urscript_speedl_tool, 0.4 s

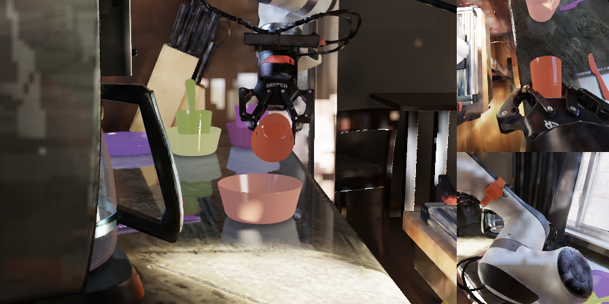R 82 212 1217, -7 86 -50, -99 -1 13, 66. Camera 271, 0 19 98, 100 0 0

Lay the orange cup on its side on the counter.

speedl(in_tool([-0.019, 0.001, 0.038, 0.01, 0.35, 0.00]), a=5)
rq_move(181)
